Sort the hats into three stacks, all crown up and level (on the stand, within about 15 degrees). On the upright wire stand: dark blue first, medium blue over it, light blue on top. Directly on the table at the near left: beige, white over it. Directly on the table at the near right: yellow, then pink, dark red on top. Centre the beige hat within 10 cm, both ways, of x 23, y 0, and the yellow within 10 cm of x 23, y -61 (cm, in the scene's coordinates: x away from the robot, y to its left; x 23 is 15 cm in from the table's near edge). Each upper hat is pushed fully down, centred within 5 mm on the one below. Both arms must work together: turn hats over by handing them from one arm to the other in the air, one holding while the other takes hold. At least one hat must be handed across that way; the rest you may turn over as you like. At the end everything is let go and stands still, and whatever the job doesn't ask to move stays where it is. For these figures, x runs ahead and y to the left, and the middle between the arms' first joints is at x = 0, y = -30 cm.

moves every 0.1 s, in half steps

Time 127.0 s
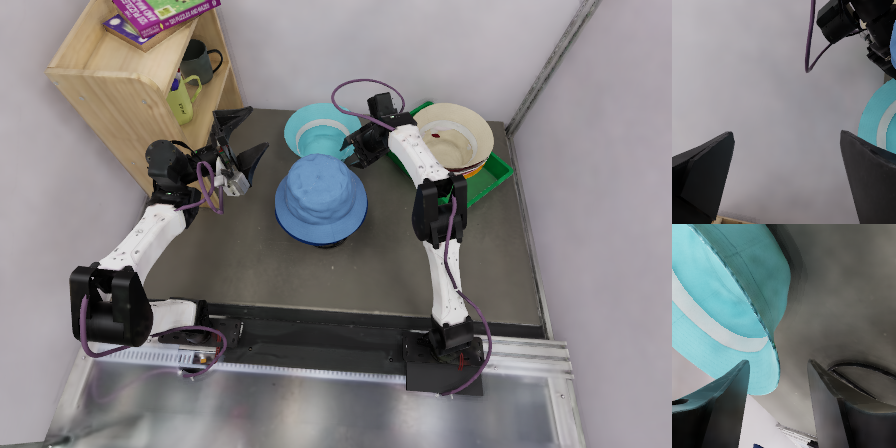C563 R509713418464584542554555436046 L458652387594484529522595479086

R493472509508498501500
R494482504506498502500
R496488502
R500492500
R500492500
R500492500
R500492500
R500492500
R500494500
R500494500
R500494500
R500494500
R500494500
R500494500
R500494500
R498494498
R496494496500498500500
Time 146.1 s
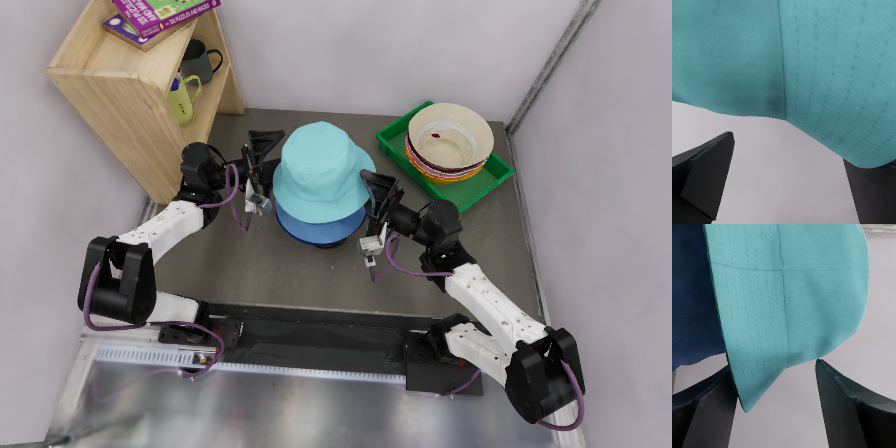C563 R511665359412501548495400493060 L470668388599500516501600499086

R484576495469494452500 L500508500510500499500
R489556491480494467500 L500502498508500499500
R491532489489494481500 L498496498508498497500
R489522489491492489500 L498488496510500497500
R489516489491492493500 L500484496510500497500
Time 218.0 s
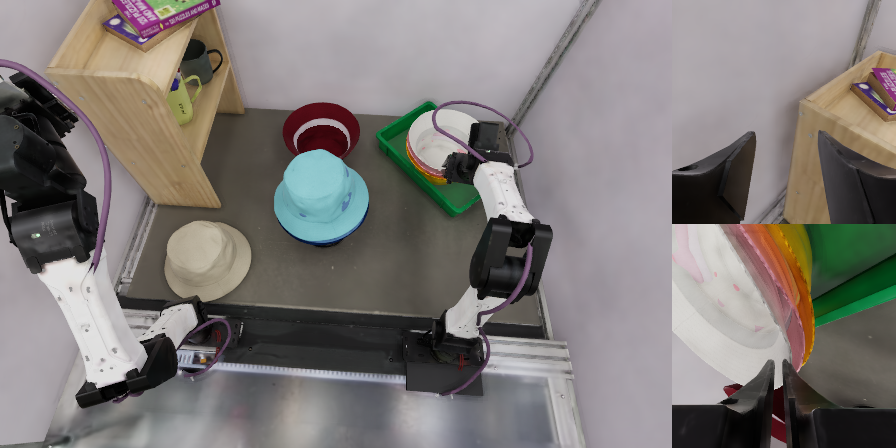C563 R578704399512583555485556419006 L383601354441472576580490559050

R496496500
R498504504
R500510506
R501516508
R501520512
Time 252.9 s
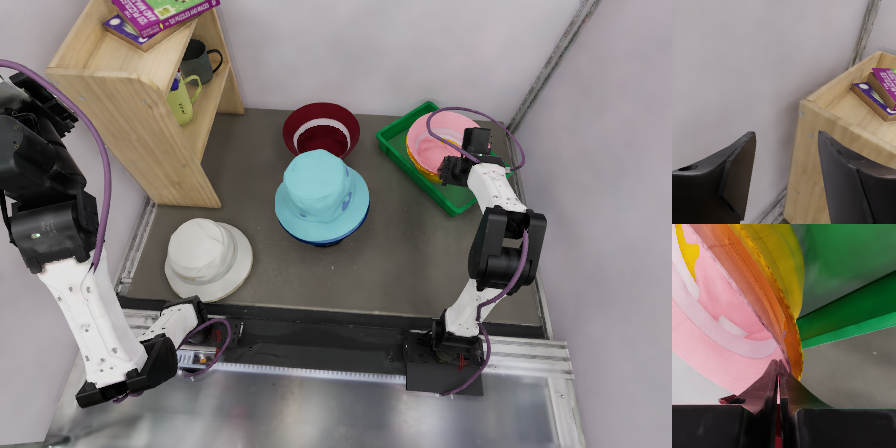C563 R578712402512583555484556419000 L383601354441472576580490559050

R497422492
R497390490
R495352490
R493332484
R492352474
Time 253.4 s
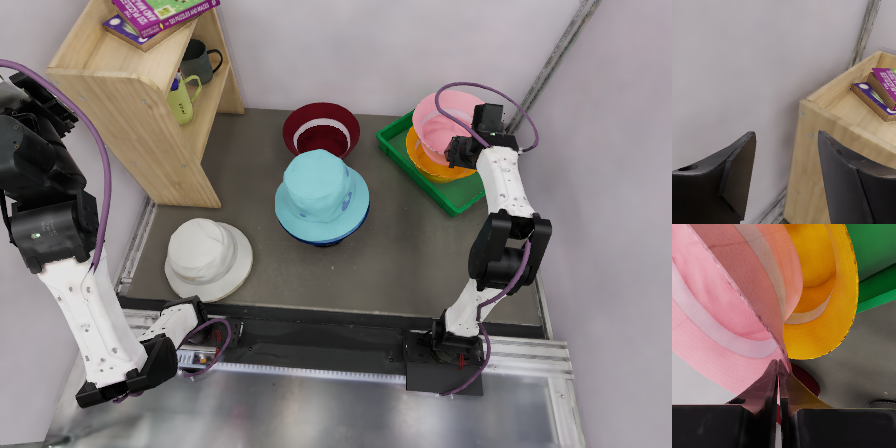C563 R579691406513580558484559421000 L383601354441472576580490559050

R492386467
R489448461488500501500
R489484461484500501500
R490496469488500501500
R490492479492500501500
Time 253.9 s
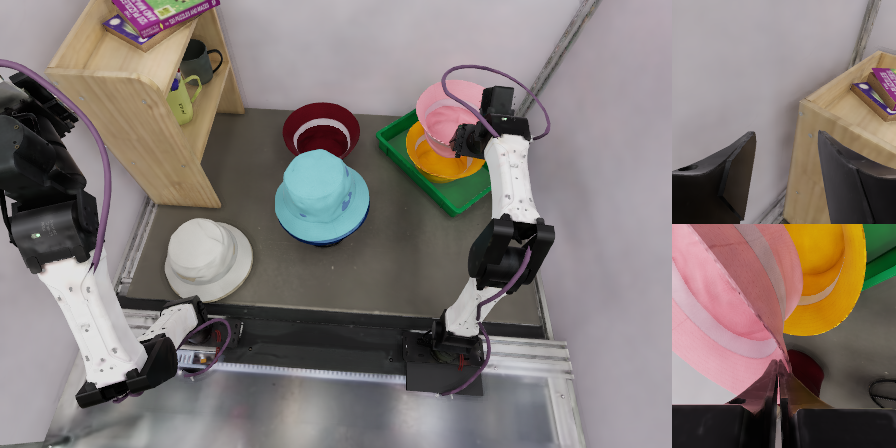C563 R578683403512583555484556419000 L383601354441472576580490559050

R491480485
R491476487
R493476488
R495482490
R497484492
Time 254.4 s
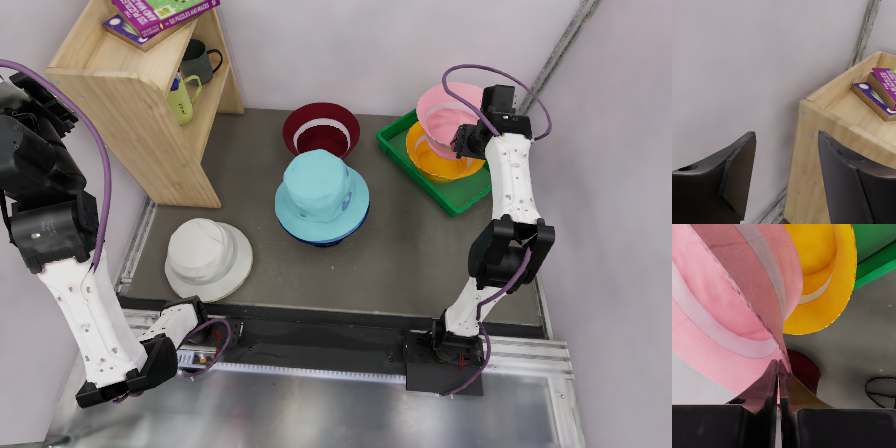C563 R578683401513584553484555418000 L383601354441472576580490559050

R498484496
R498484498
R498484500
R498486500
R498488500
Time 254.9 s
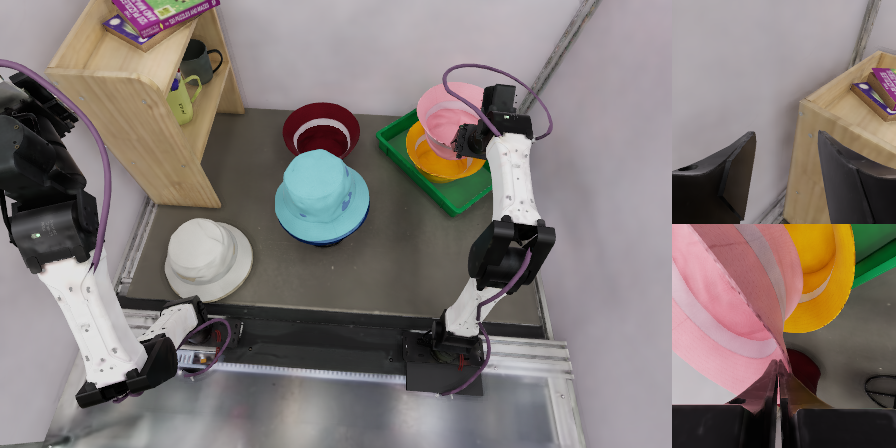C563 R578682401513584553484555418000 L383601354441472576580490559050

R498492500
R498496502
hold
hold
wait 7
R471494510506486500500
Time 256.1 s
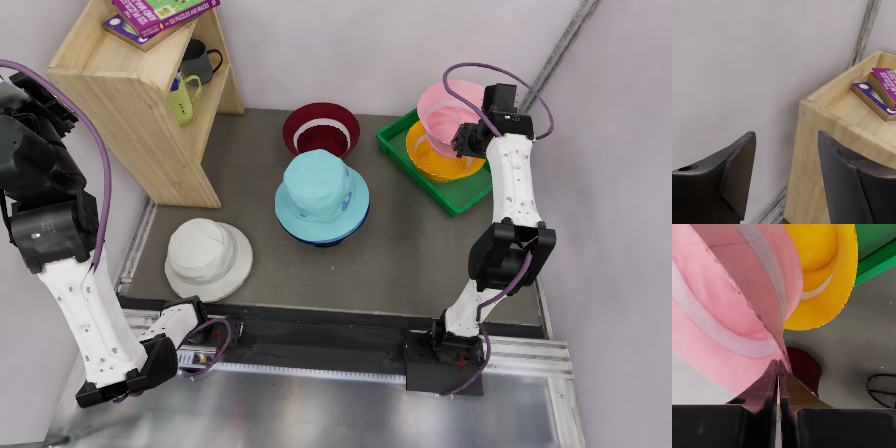C563 R578680401513583554484556419000 L383601354441472576580490559050

R441486518510472499500
R386472530518448499500
R344462539524428496500
R319460545528416496500
R311466549530412496500
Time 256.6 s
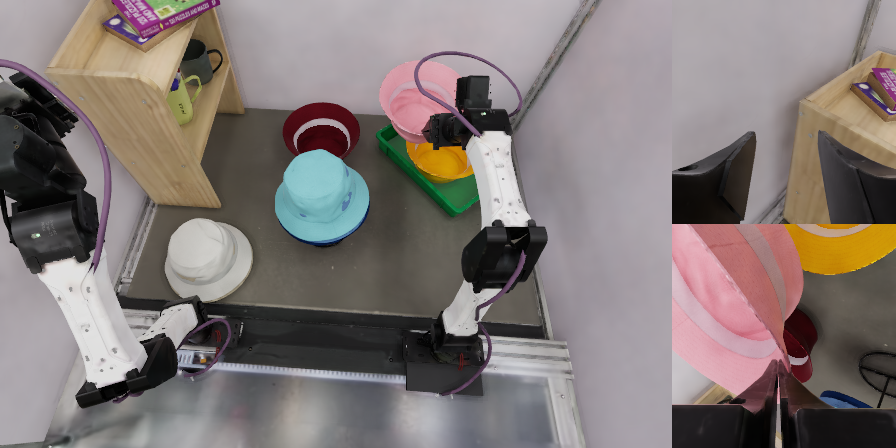C563 R555673406495575566509566426000 L383601354441472576580490559050

R329498546522418494500
R347526543516426495500
R360548532510432493500
R365554526508434493500
R368552527508440495500
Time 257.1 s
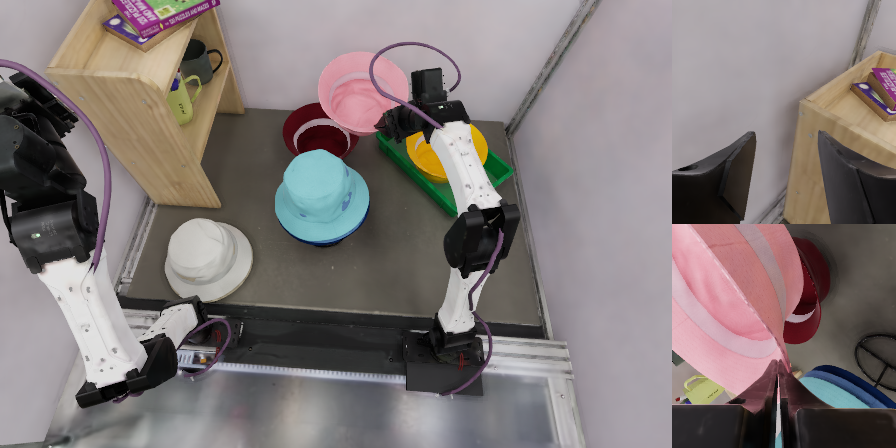C563 R526676413470570565539571441000 L383601354441472576580490559050

R368552533508444497500
R390564536504456498500
R410578536498466498500
R448600524488478497500
R473612514482486495500
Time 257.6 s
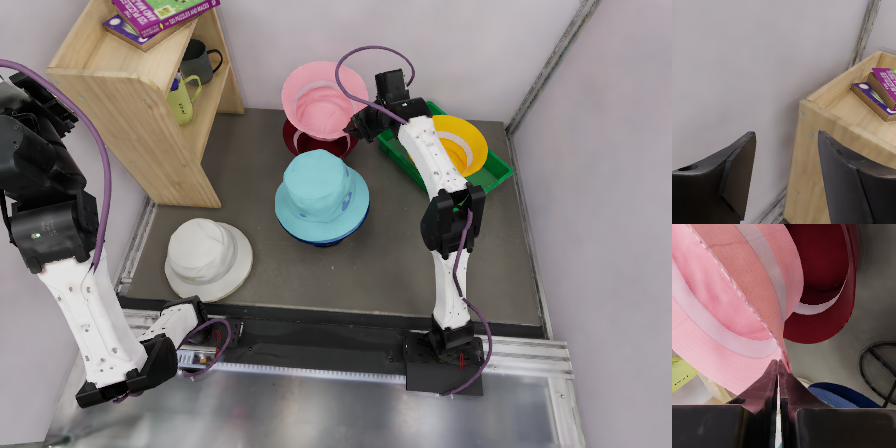C563 R508687419459571558551570450000 L383601354441472576580490559050

R488610507480490495500
R492604505480490495500
R492598507484490497500
R491590509486490499500
R491574509490492501500
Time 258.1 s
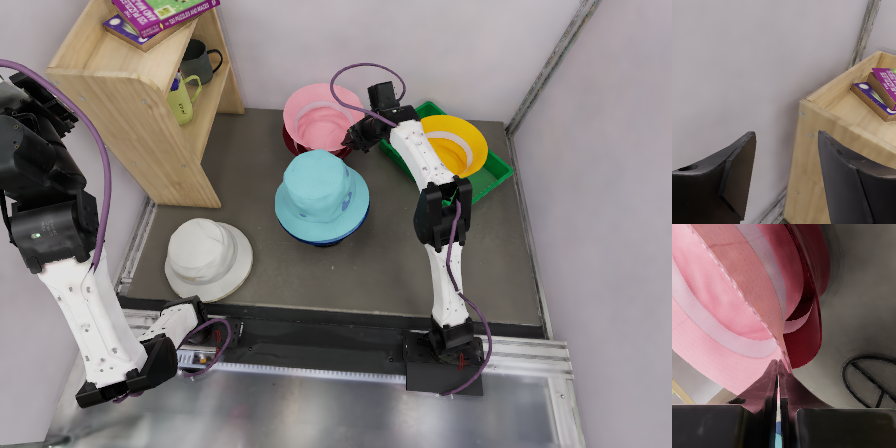C563 R507702421461577550553563444000 L383601354441472576580490559050

R493562509494492500500
R494560502492492501500
R496566496490492501500
R497562492488492501500
R499558490488492501500
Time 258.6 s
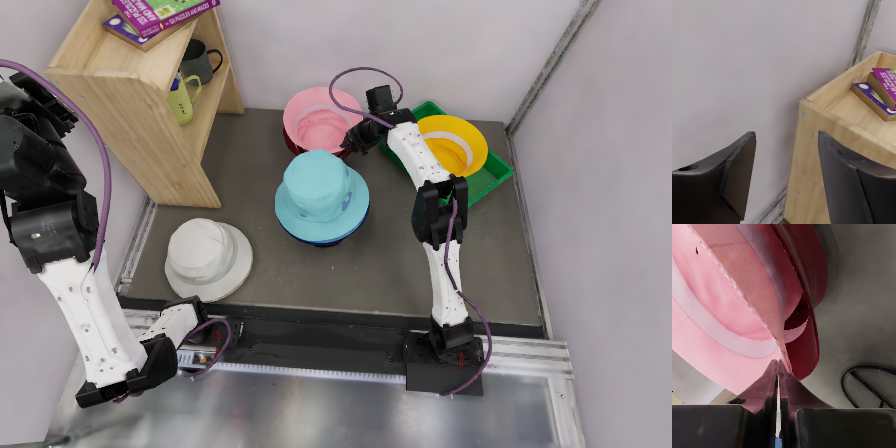C563 R506706422461577550553563444000 L383601354441472576580490559050

R499556490488492499514
R499554490488492499508
R501546488488492499508
R505536484490492499500
R509518479490494499500
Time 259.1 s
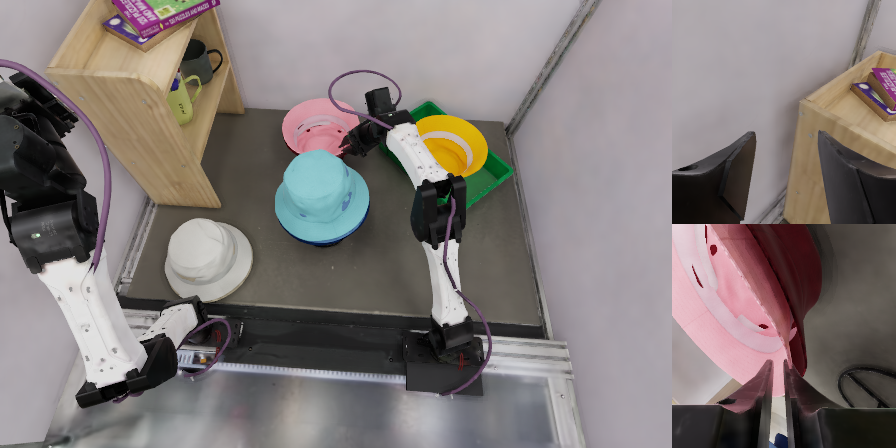C563 R506708422461578549554562443008 L383601354441472576580490559050

R510504477492494499500
R514492471492494499506
R519480463492494501506
R523460456492494501517
R529440452494494500513
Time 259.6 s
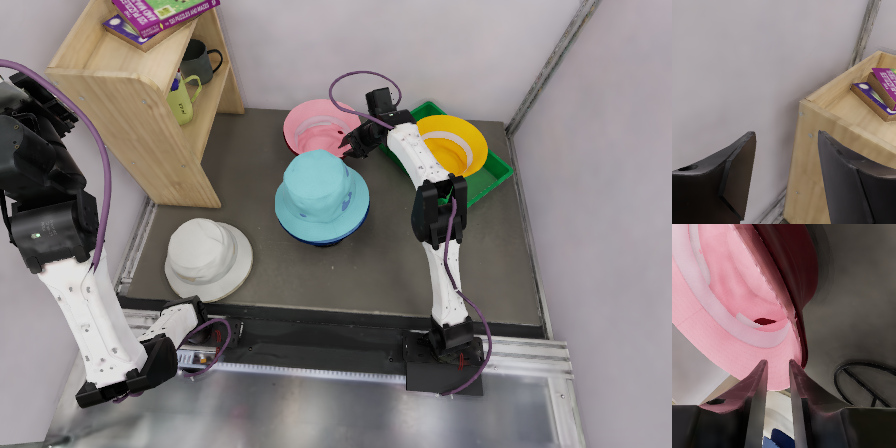C563 R506707420460579547555561443021 L383601354441472576580490559050

R527442458496496500509
R524456466
R516476473496496500500
R512492475492496499500
R512496475492496499500
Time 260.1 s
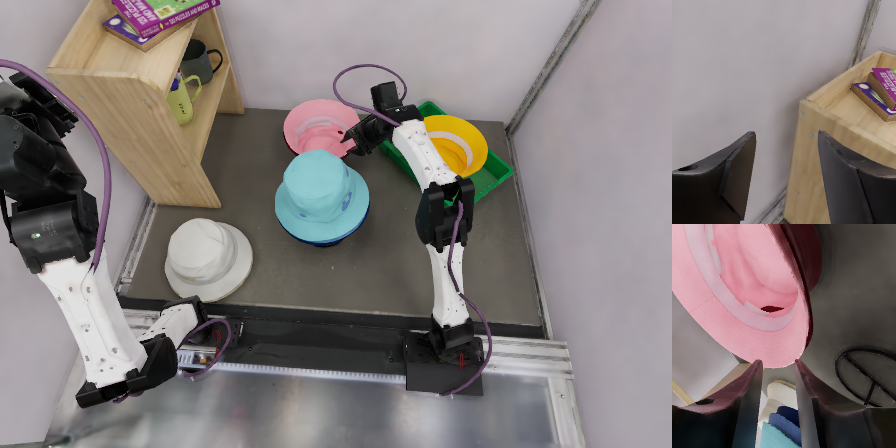C563 R508701418460579547555562443025 L383601354441472576580490559050

R512496477492496501500
R509492483
R507490487
R503490492
R500494494
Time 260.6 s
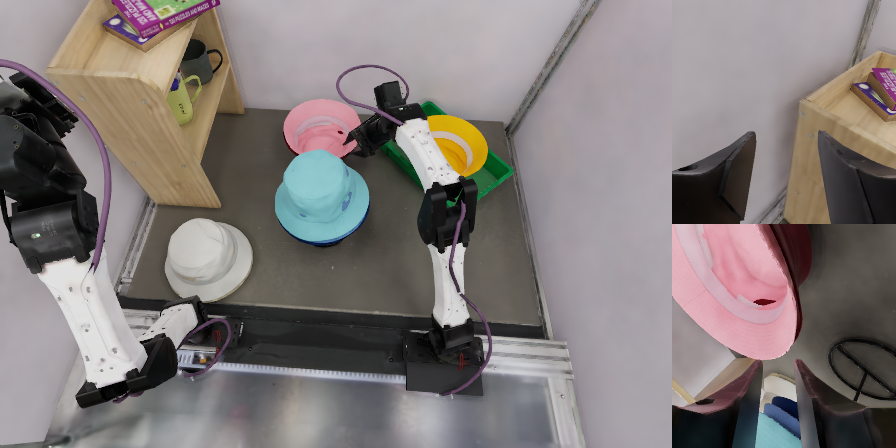C563 R510700416459580545555560443025 L383601354441472576580490559050

hold
R498508498
R498510500
R498508502
R498506502
R498508502
R498506502
R498506502
R498506502
R500504502
R520496493504508500500
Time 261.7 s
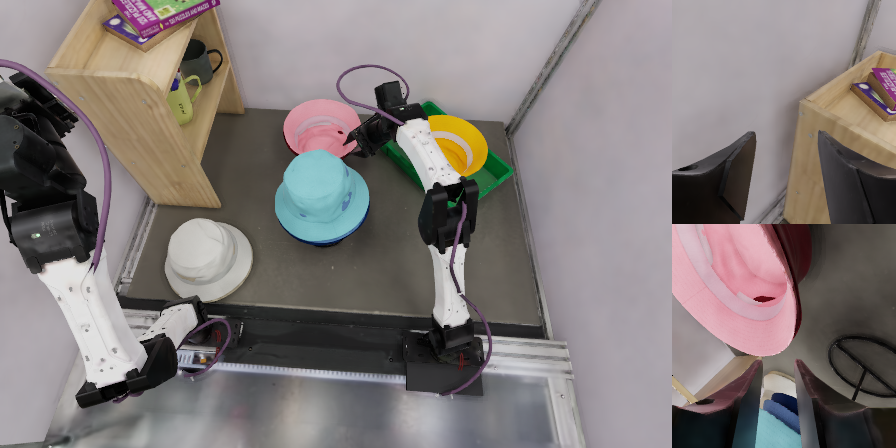C563 R510700415459580544555560443025 L383601354441472576580490559050

R539486481510514499500
R577460458518528501511
R611416456532542502511
R642390460542558503514
R654388467546568505507
